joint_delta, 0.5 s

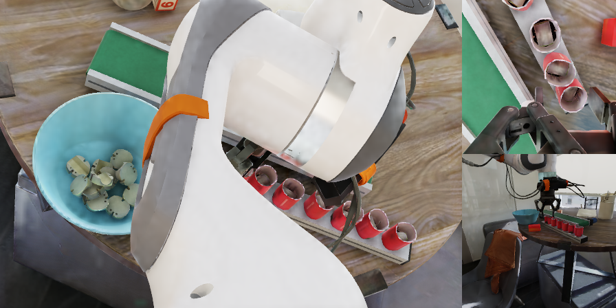R joints -4 20 -25 -91 9 110 -69, 595 -280 53, -1 -1 -100, -63 78 0, 55. Camera 298 0 711, 40 -34 -85, -14 -94 31

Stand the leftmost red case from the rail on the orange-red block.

R501492501484504508497499
